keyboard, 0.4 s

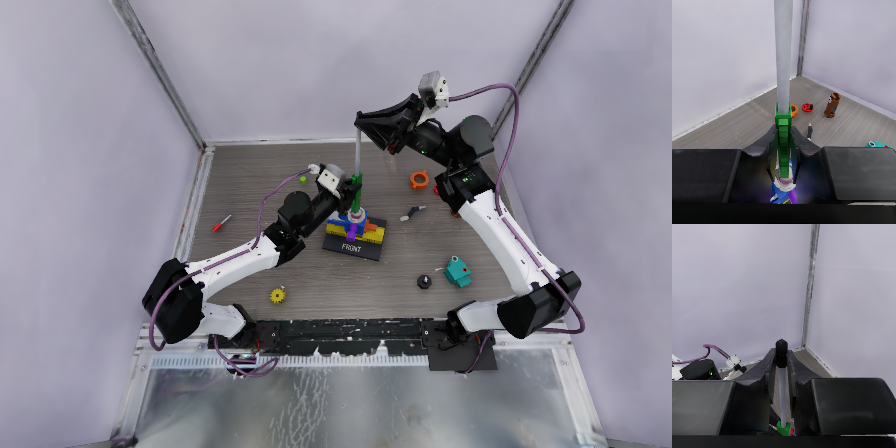R 41 446 482, -87 -33 36, 39 -2 92, 14. L 28 655 483, 69 -9 72, 73 0 -69, 16. Camera 956, -3 87 49, 100 3 0

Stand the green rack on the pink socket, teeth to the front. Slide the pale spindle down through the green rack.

R> d1 f12 s3 x14 L> r1 x16
